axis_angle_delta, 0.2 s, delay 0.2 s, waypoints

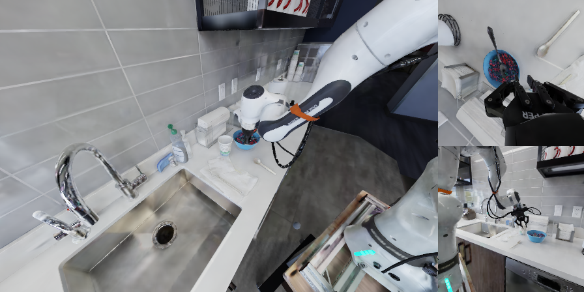R 588 75 123, 27 -29 -92, -64 66 -40, 31. Camera 158 511 596, 66 -38 -65, -52 -85 -3

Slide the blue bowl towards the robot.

position: 0.7 0.7 -1.0; rotation: -0.20 -0.33 0.92 1.5; gripper: 3.0
